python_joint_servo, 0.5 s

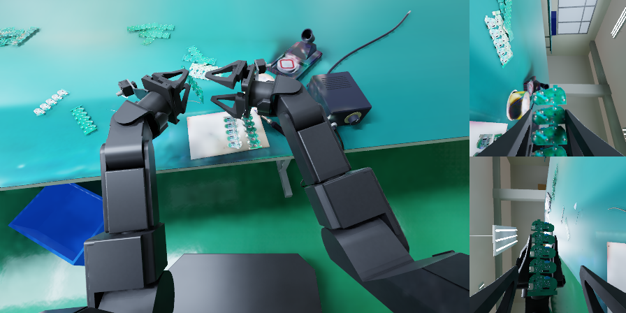R joints -25 -1 20 -84 -94 -18 55, 595 75 122, 27 96 -6, 2 -7 -100, 68. L joints 10 2 5 106 82 29 -36, 614 142 127, 89 -46 -8, 5 -7 100, 36. Torso joints 100. Base. Camera 219 26 460, 50 0 -87, 0 -100 0
right.servo_j([-0.429, -0.010, 0.346, -1.471, -1.636, -0.314, 0.959])
right.gripper.move(0.068)
left.servo_j([0.175, 0.038, 0.091, 1.859, 1.429, 0.501, -0.628])
left.gripper.move(0.036)
torso.move(0.100)
base.move(0.000, 0.000, 0.000)

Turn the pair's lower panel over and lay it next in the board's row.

right.servo_j([-0.417, -0.020, 0.347, -1.441, -1.680, -0.282, 0.953])
left.servo_j([0.162, 0.045, 0.059, 1.801, 1.523, 0.385, -0.571])
left.gripper.move(0.030)
